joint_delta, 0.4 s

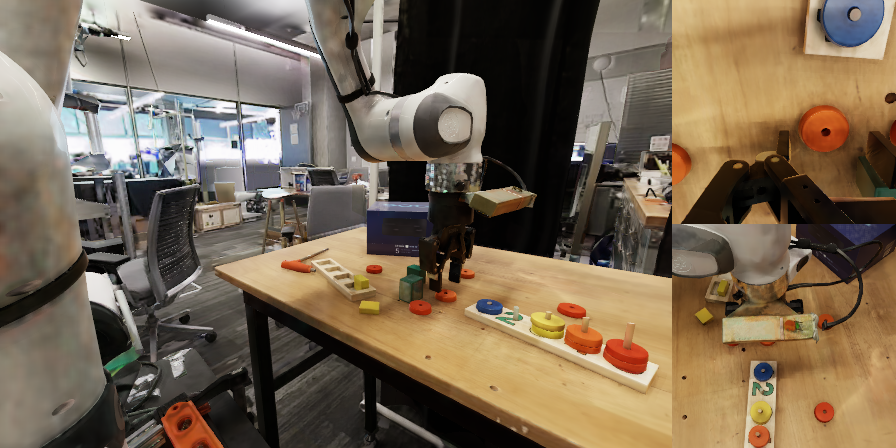R joints 5 16 -8 -127 5 142 -95, 550 -23 30, 0 0 -100, -100 2 0, 54. Camera 64 -299 254, 62 75 -21, 77 -64 -2

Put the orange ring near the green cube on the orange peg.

R498513502498504513495501
